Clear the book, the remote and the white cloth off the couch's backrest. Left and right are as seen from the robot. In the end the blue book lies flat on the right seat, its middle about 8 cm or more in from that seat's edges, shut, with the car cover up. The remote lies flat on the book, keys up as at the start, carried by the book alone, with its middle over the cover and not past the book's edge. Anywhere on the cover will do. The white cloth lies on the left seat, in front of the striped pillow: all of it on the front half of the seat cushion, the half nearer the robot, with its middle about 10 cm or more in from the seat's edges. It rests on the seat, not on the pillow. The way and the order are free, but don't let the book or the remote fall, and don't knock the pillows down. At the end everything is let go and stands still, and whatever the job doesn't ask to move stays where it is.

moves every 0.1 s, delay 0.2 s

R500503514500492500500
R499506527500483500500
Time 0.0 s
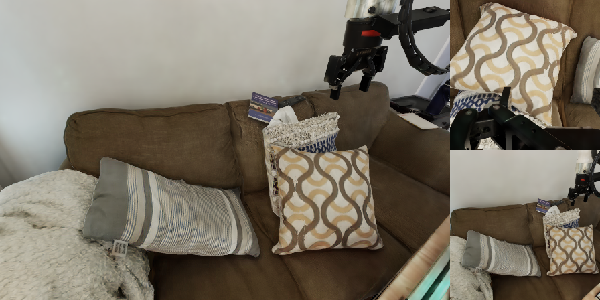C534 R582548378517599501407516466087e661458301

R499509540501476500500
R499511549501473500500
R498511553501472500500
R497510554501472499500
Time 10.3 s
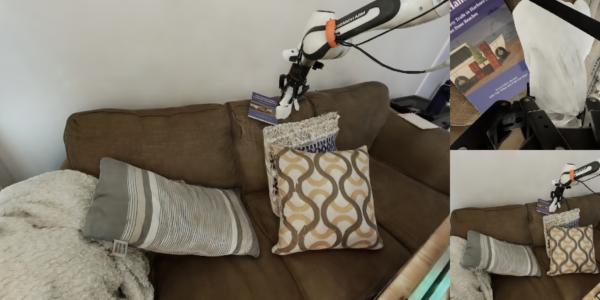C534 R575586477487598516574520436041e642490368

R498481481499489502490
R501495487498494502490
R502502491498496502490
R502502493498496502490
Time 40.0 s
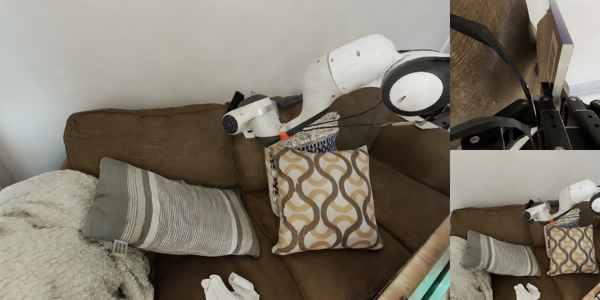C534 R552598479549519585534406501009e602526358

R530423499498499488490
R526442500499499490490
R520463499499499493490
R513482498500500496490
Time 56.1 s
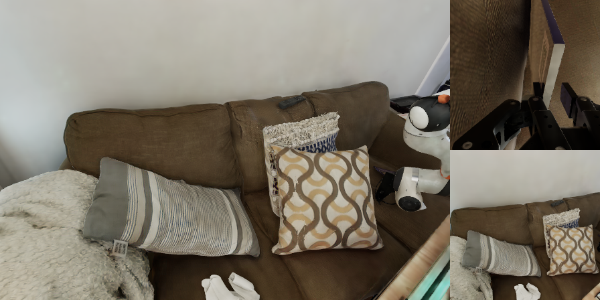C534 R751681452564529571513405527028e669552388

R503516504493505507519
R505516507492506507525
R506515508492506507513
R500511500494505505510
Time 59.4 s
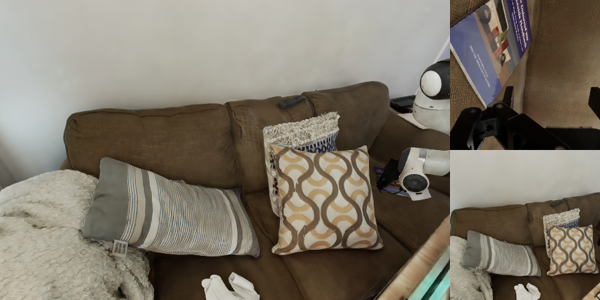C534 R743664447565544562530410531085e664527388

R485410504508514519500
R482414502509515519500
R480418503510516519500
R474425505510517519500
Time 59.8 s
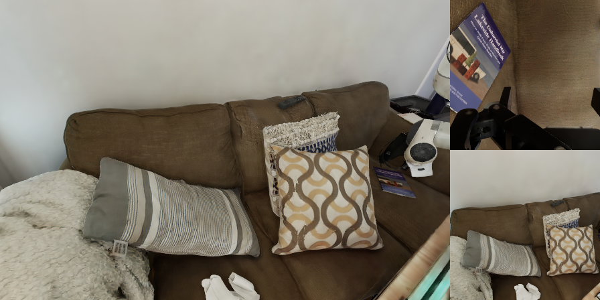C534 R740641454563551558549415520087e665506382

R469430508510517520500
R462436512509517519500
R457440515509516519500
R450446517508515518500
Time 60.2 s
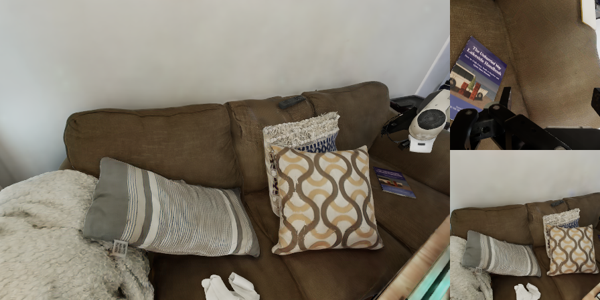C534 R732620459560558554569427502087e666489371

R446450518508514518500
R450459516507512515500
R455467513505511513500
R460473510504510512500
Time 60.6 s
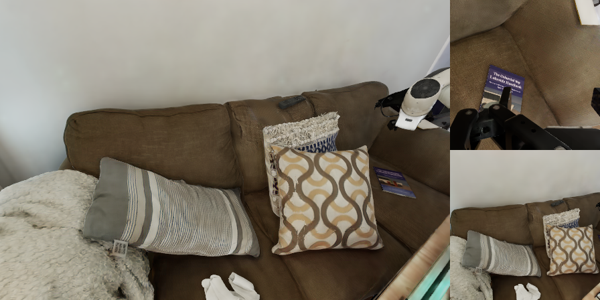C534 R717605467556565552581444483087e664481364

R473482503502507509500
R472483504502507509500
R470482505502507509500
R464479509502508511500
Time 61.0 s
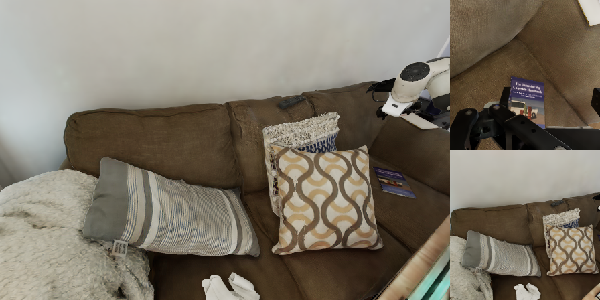C534 R705598473552568552585456472087e662477360

R471481507501506507500
R471480508502506507500
R470480510502507507500
R466480513502509508500
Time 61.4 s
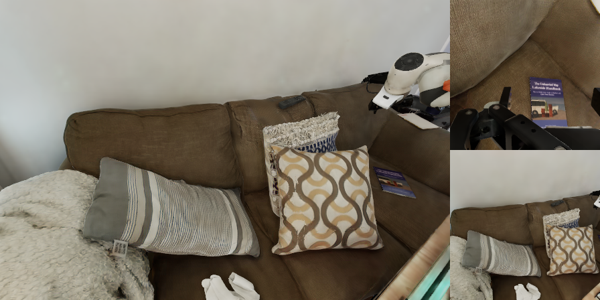C534 R695594477548571552588467464087e661476359

R474483510501507505500
R472484511501507505500
R470485511501507507500
R465484514502508508500
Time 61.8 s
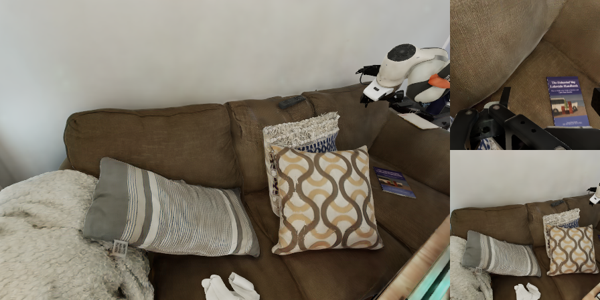C534 R684590482544573552588479457087e659475358

R474486510501506506500
R472488510501507506500
R469490511501508507500
R463490514502510508500
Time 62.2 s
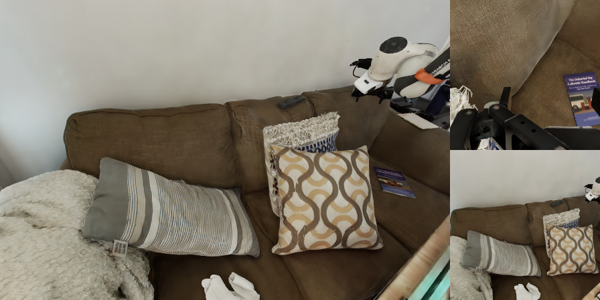C534 R675587486540575553587488452087e658476358

R471493511501508506500
R468496513501508506500
R466500514501509507500
R461501518501510509500
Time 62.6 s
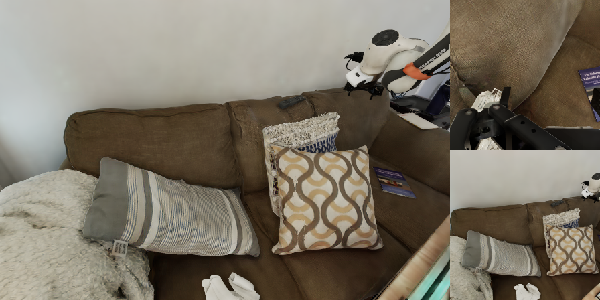C534 R665583489537576554585496447087e656476358

R470503515500508507500
R468505516501508507500
R466507517501508507500
R460507519501509508500
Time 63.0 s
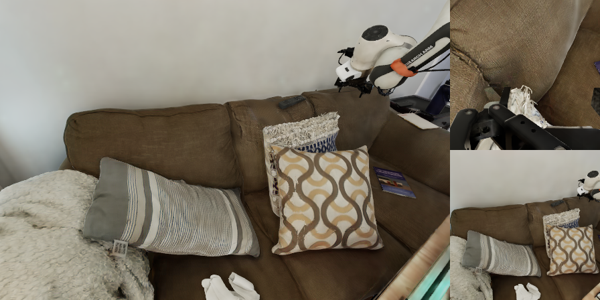C534 R654581493534576555582505443087e654477359

R468507515500508506500
R466508516500508506500
R464509516500508507500
R460510518500508508500
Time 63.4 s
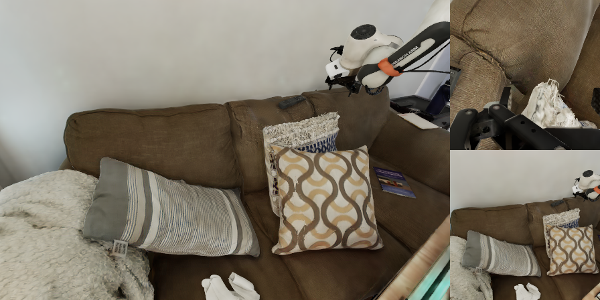C534 R643582497531577556578513439087e651480362

R469510514499507506500
R467511515500507506500
R464511516500508506500
R459512518500508507500
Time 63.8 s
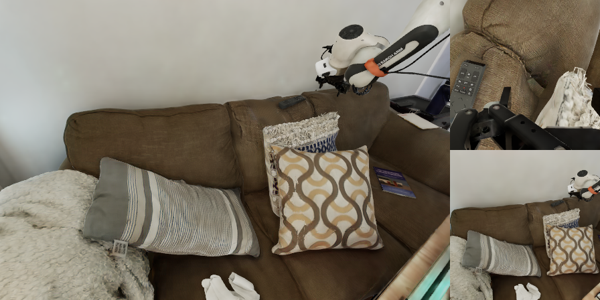C534 R631583501529577557574520436087e647485365

R467511514499507506500
R465511515499507506500
R464512516500507507500
R461511517500508508500
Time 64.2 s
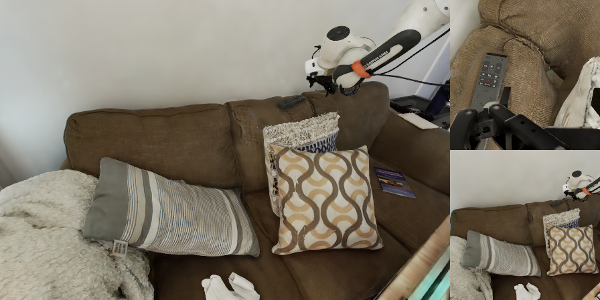C534 R622584505527577558570526433087e643489368

R468511514499507506500
R471511513498506506500
R475510511498506505500
R478509510498506505500e488522510
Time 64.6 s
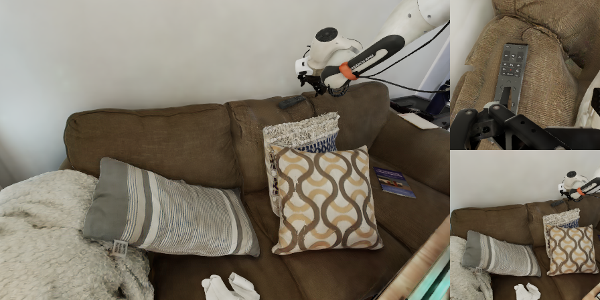C534 R611586509525577559566532432087e640494371

R481509509498506504500
R484508508498505504500
R488507507498505503500
R491507506498505503500
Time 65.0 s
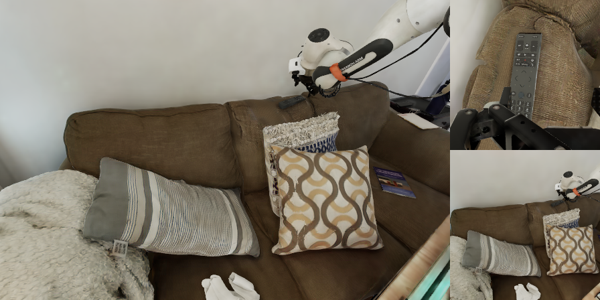C534 R604587511523577560562536430087e637498373

R493507505498504502500
R493507505498504502500
R492507504497504502500
R495507503497504502500
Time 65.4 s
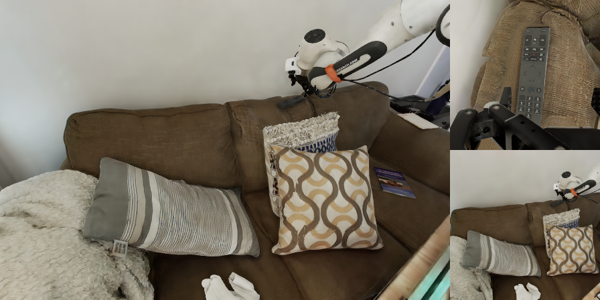C534 R601588513522577561561538430087e636501373

R497506502497504501500
R499506501497504501500
R501506500496504501500
R502505500496503501500
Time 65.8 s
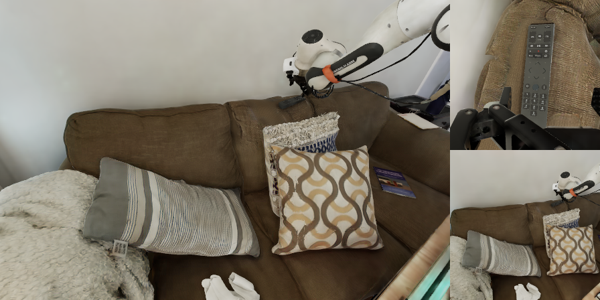C534 R599588513522576561560539430087e635503374

R502505500496503501500
R500505501497502500500
R499504501
R498503500
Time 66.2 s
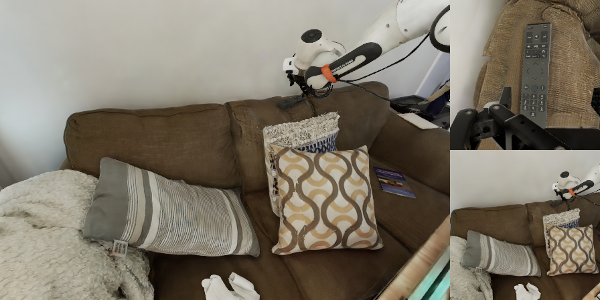C534 R599588513523577559557539427087e634504374

hold
hold
hold
R501498499
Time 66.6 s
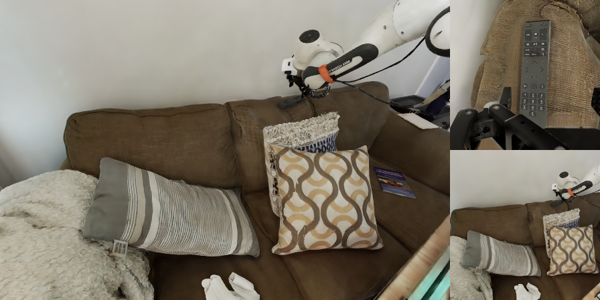C534 R599590514523578558557537427087e634505375

hold
hold
hold
hold
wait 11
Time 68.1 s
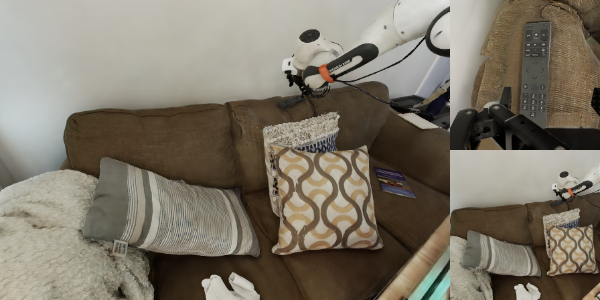C534 R599589514523578558557537427087e634505375

R501501498
R501501498
R504513507500499499500
R506525516500498498500
R507529521500497498500
R505537528501497498500
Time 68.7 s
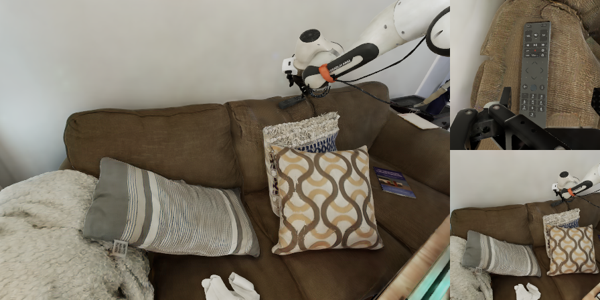C534 R600590514523578557558536427087e634506375

R502538533502497498500
R499537534503497498500
R496529530504497499500
R495525526504498500500
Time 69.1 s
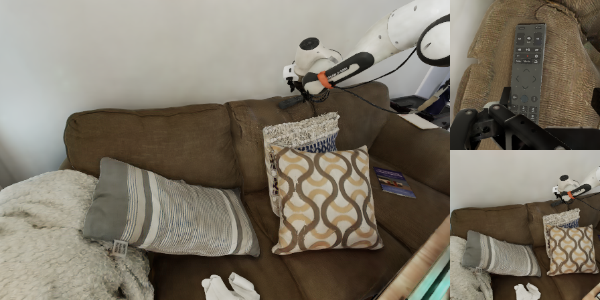C534 R604598517525579556560533427087e635512378

R494520522503498500500
R494518520503498501500
R494514517503499501500
R495514515
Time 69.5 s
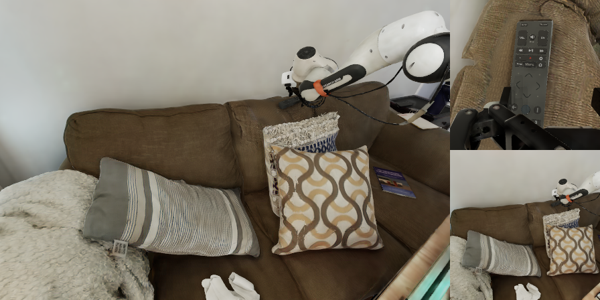C534 R604605522525578557562533428087e635521381

R495513513
R495514512
R495514512
R495515512
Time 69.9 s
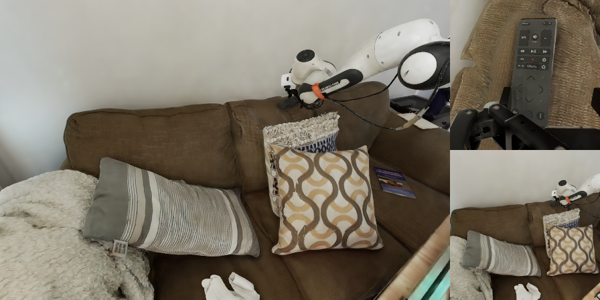C534 R605608523525578558561533429087e635526382

R495514512
R495512510
R494510509
R495509507
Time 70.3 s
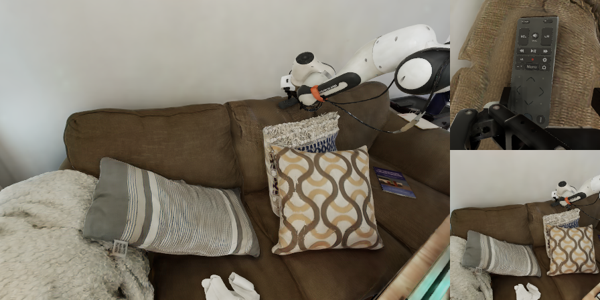C534 R605609525525578558562534429087e635528383

R495509507
R495509506
R495509506
R495507506
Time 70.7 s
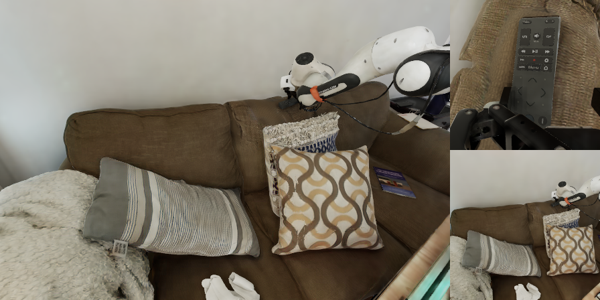C534 R605610525525578558562534429087e635530383

R496505505
R497501505
R498498504
R499495503
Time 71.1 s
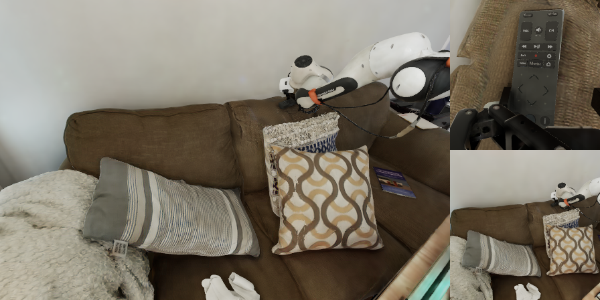C534 R604613526524577559562534429087e635533384

R499493502
R499493502
R499493501
R500495501
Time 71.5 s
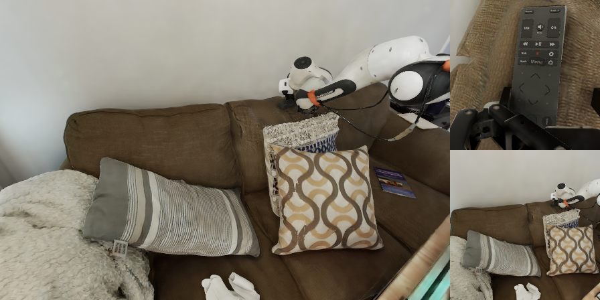C534 R604613526524577559562535430087e635535384

R500497500
R500498499
R500498499
R500498499
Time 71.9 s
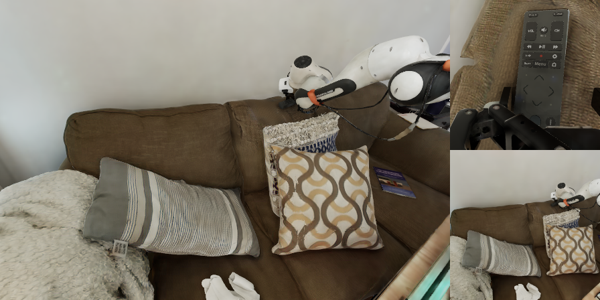C534 R603612527524577559562535430087e635535384

R500498499
R500498499
R500498499
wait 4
R501501498
R500501498
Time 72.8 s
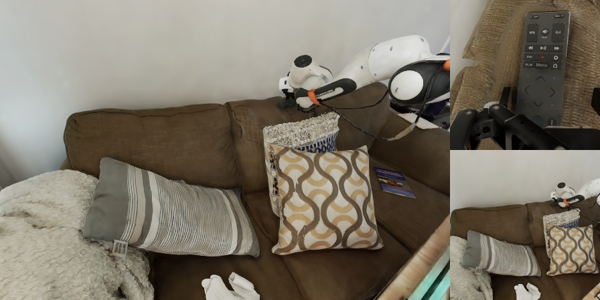C534 R603612527524577560562535430087e635535384

R500501498
R499499498500502500482
R499497498501503501482
R498494499502505501466
R498494499503507502480
R499496499503509503466
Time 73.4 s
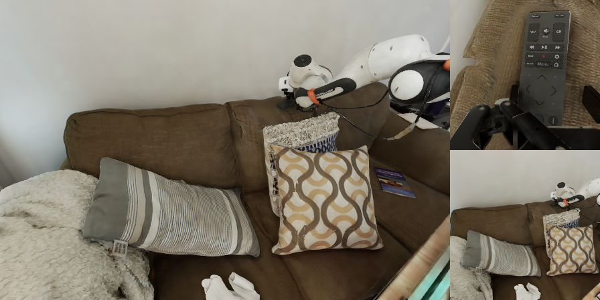C534 R603611527524577559562535430070e635534383

R501499499503510502481
R502500500503508502460
R502502501503506501460
R502501503503504501460
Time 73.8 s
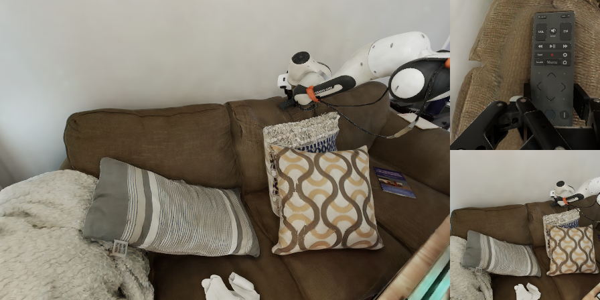C534 R602608526526577559557537427047e634533383

R502501503503503501460
R502501503503503501490
R502501503503503501490
R501501503503502501490
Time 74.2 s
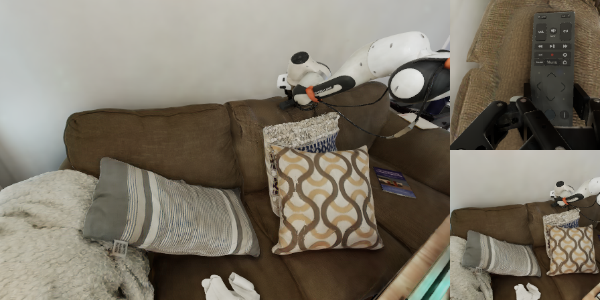C534 R602608526527576559556537426047e633533383

R501501503
R500501503
R503483498
R506465493
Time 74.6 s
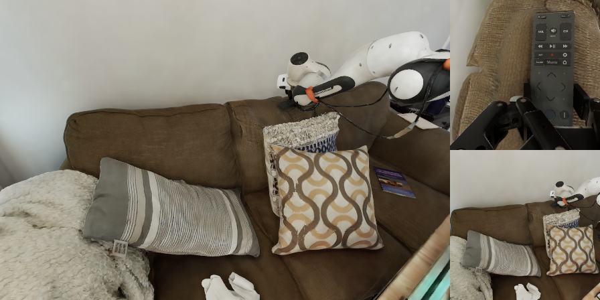C534 R602608526528576559554539425047e633533383

R514450487
R521438479
R527435473
R530437468
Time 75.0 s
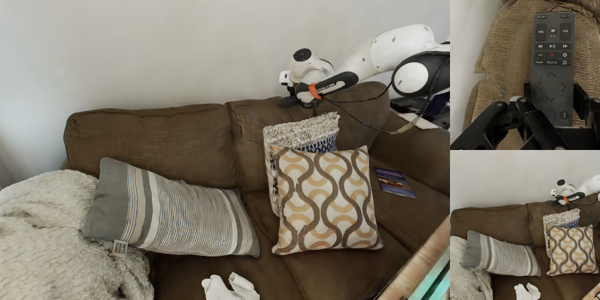C534 R605602527527575561553541426047e634526382

R522457471
R512476476498498499490
R502492482499497498490
R497499489499496498490
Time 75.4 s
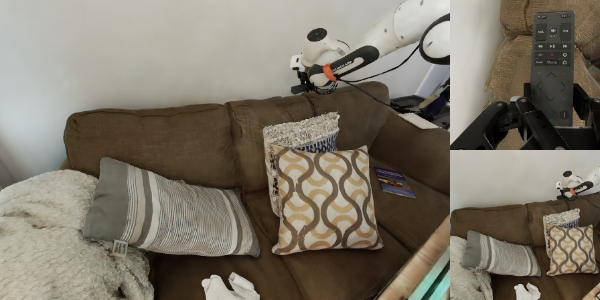C534 R614584521528575559551541424047e637508377

R494500493500496498490
R493497495501496499490
R494494496501497499490
R496493496
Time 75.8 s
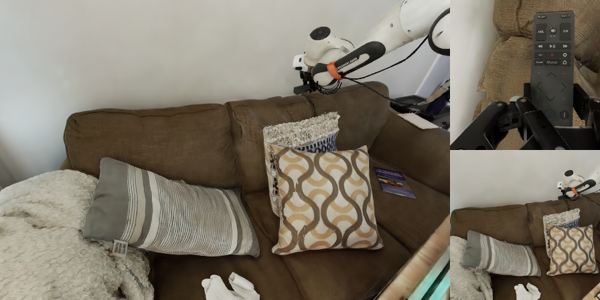C534 R614585519528575559553539425047e637504376

R498494497
R500496499
R502500500
R502502501
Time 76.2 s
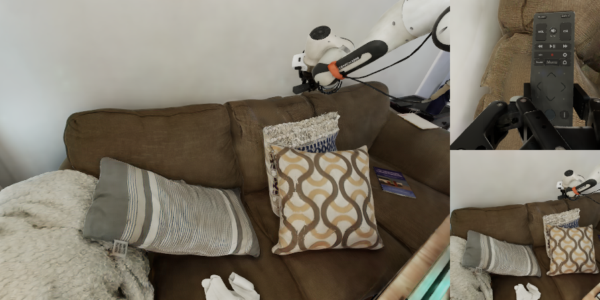C534 R612583518527575560554540426047e638502375

R502503501
R501502501
R500501502
hold
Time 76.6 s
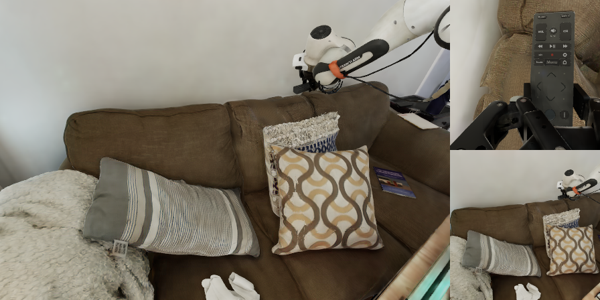C534 R613583518528575560554539426047e638502375

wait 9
R515502498499499500490
R529505494497498500490
R542507490496497500490
R535505488496496500490
R536503483495494500490
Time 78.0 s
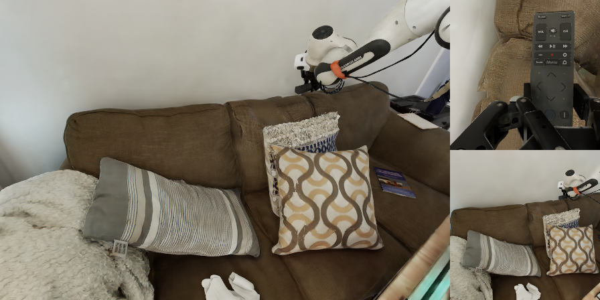C534 R617584519528575559553539425047e639501375

R536500478495493500490
R539500475494492500490
R531499476495493500490
R533499475494493500490
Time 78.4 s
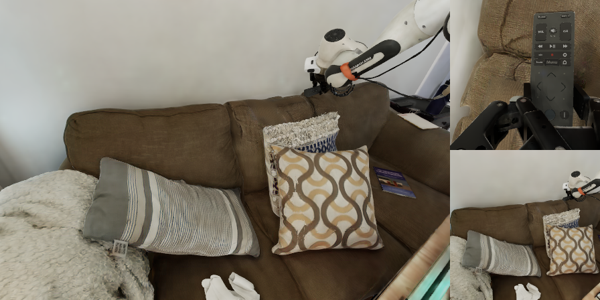C534 R629587518528577557554537425047e645499376

R534500474494493500490
R538501473494493501490
R530500476495494501490
R532502476495494502490
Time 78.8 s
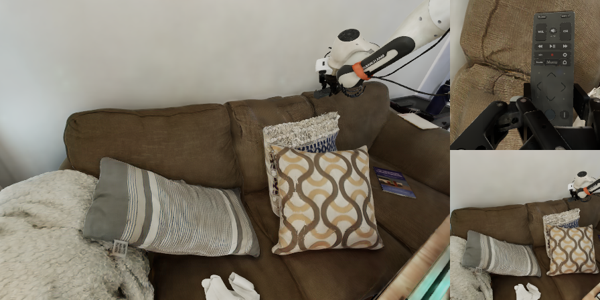C534 R642588515526579555558532425047e651495374

R533503475495494502490
R537505474494493502490
R529503476495494502490
R530505475495495502490
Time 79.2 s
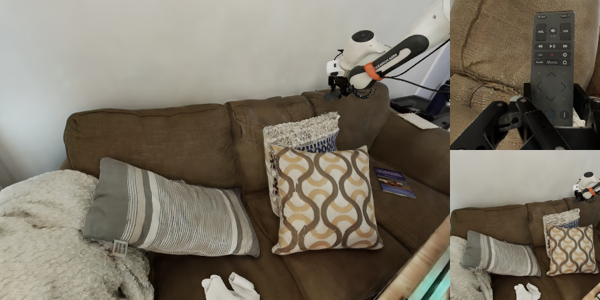C534 R652590512525581553560530426047e656492373

R530508475495495503490
R533511473494494503490
R526508476495495503490
R527510476495495503490
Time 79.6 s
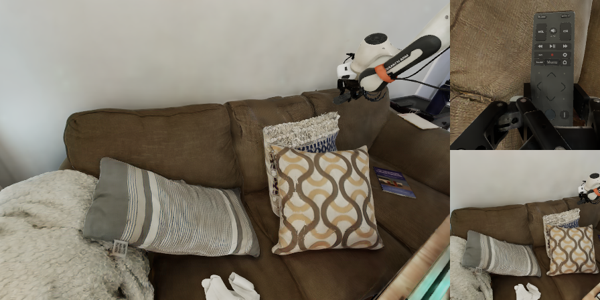C534 R664593509525583551563526427047e662491373

R527512476496495503490
R530516475495495503490
R523512478496496503490
R524516479496496503490
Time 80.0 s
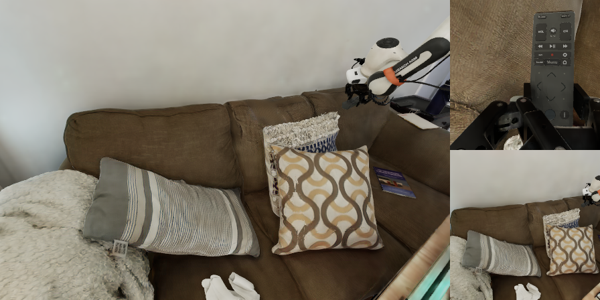C534 R675598505523585548565523428047e668491373

R524519480497495503490
R527525479497495503490
R521522483497496504490
R521526484497496504490
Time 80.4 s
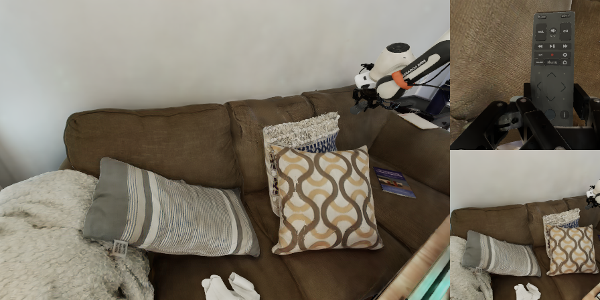C534 R685603501522586545567520429047e673491372

R521528485497496504490
R524532485497496503490
R518527487498496503490
R519529488499496503490
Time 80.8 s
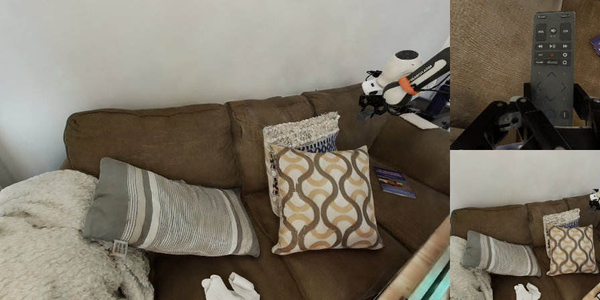C534 R692609497521588543568518429047e677493373

R519531488499496503490
R522535487498496503490
R517528489499496503490
R518530490499496503490
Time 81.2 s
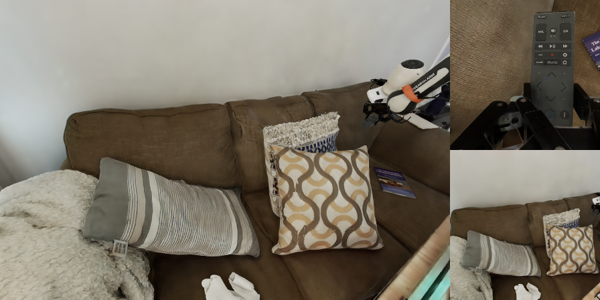C534 R700618494520589541569516430047e681496375

R519531492499496502490
R522535492499496502490
R517529495500497502490
R518531496500497502490
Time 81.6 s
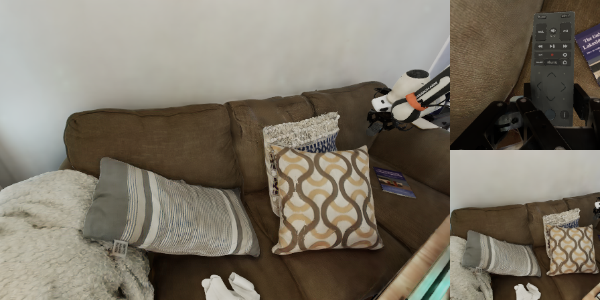C534 R707628489519591538571515431047e686501376

R520533495500496501490
R522537494500496501490
R518530496500496501490
R520531496500496501490
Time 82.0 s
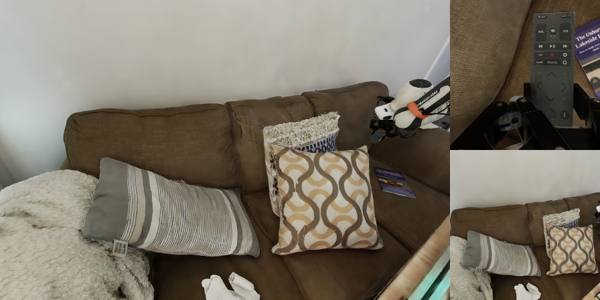C534 R713636487518591537571514431047e690507377

R521532496500496501490
R524535494500496501490
R518529496501496501490
R520531496501496501490
